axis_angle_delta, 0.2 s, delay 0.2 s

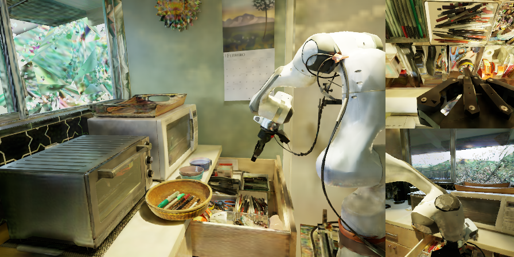R 361 -455 304, 40 6 -92, -12 99 1, 0. Camera 190 756 741, 36 -90 -22, -93 -36 -5

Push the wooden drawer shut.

position: -6.2 -0.9 -0.6; rotation: -0.12 -0.97 0.22 3.1; gripper: 0.0
